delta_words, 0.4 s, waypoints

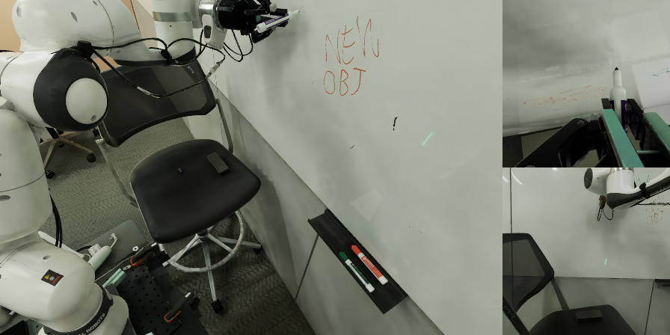R 73 186 691, 87 -6 -50, -15 -98 -14, 18. Camera 812, 0 71 70, 100 0 0

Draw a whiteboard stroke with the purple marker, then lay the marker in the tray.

R right 12 down 1 away 6 tipaway 0 close 17
